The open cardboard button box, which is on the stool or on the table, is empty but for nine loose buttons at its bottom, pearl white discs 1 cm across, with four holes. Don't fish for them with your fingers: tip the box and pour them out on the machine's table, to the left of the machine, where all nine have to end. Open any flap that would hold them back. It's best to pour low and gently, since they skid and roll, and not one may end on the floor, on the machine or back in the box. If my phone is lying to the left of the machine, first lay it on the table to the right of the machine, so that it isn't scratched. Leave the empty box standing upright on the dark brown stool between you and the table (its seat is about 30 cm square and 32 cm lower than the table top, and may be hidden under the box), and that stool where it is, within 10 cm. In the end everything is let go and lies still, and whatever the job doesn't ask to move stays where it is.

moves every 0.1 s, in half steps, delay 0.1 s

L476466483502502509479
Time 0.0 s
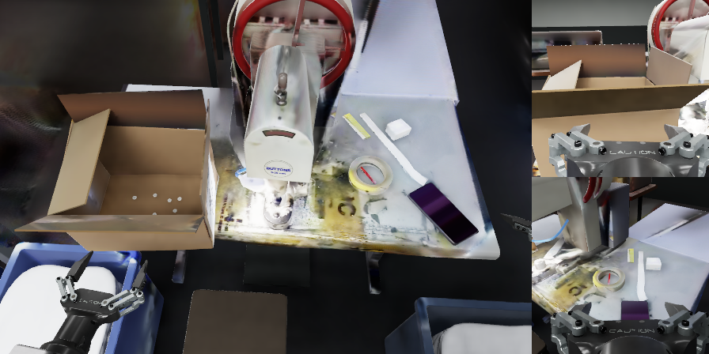C556 R618655347458555572586500551101e656622204 L434658324517526595598502482101e427656164

L449434465503502518479
L438414475504502524484e473450484
L442410490504502524495e452444499
L457422534504502524500
L469436566504500522500
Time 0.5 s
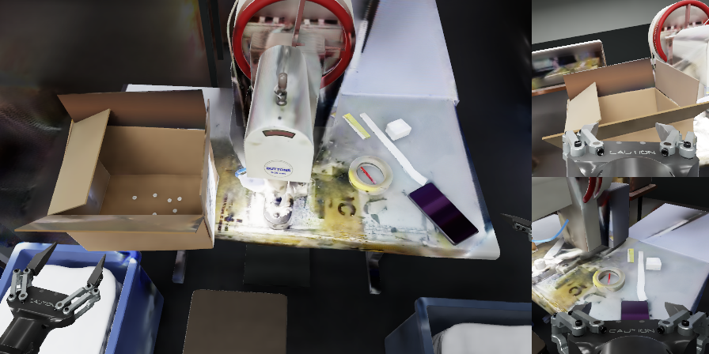C556 R618655347458555572586500551101e656622204 L423640321515526595596519480080e421647164

L492456575503502513500
L501480571500500506500e423436562
L506490570498498506500e428426559
L510498569498498508500
L514500570
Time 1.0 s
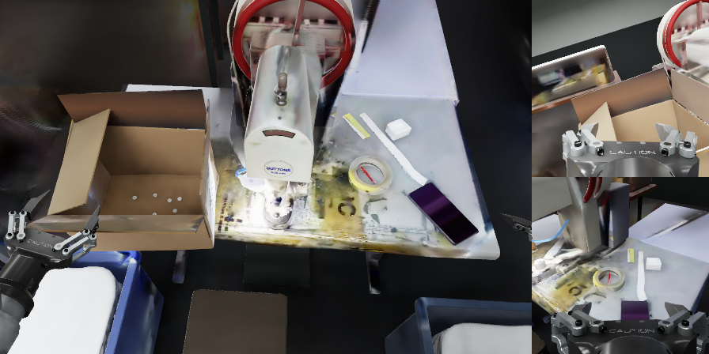C556 R618655347458555572586500551101e656622204 L422631339511526596594529481080e401634180

L514500568497498503500
L505500541
L510504540495496503500e472444550
L511508559493492504500e466420578
L520506570492494508500
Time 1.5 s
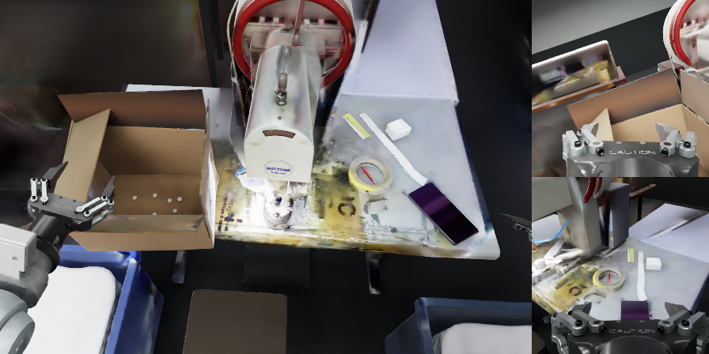C556 R618655347458555572586500551101e656622204 L424631352508528596594531483080e391622195

L514516554483486508500
L514520541476478510500
L516516525475478514500
L511512513477478515500
L507510512479476515500
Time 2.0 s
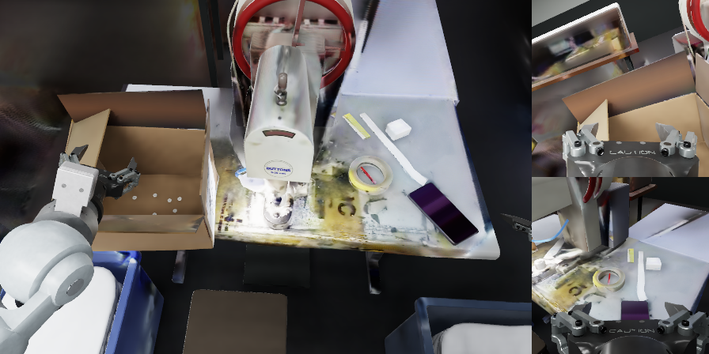C556 R618655347458555572586500551101e656622204 L428636365488546588593537493080e387596224

L508512517477478515500
L508518517479480517500e550396599
L504524516480478519500e566394599
L500538506479482523500
L501542502482486522500
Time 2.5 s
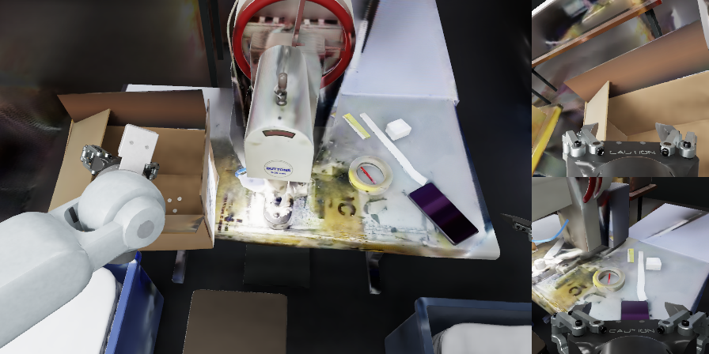C556 R618655347458555572586500551101e656622204 L430641367464558573586550503080e398574249

L500536500486490515500e556452559
L502528501491494510500e551452541
L499520498493496511500
L499522496492496508500
L499520498494496507500e537472525
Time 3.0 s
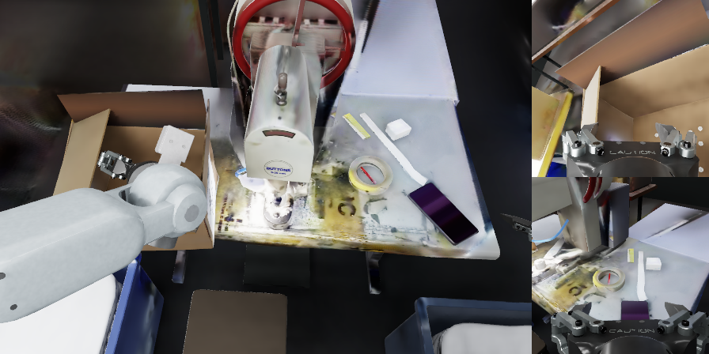C556 R618655347458555572586500551101e656622204 L431650367452561563580560502080e410564262

L497518497494498507500e540468519
L499512498496498507500
L498512499496498505500
L501514498495498505500
L497512497495498503500e534476513
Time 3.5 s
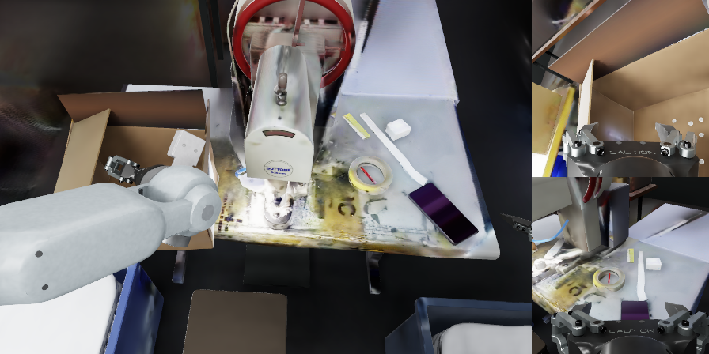C556 R618655347458555572586500551101e656622204 L432654366448561559576565501080e417559267

L498506499e527476507
L496496501
hold
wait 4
L483518518
L466536534
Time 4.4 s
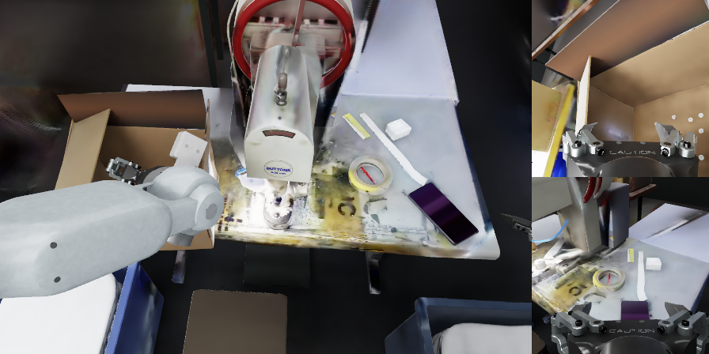C556 R618655347458555572586500551101e656622204 L432655366447562558576565500080e421557268

L463540529
L464536532e508514523
L460540539e512516526
L464534532
L463488515
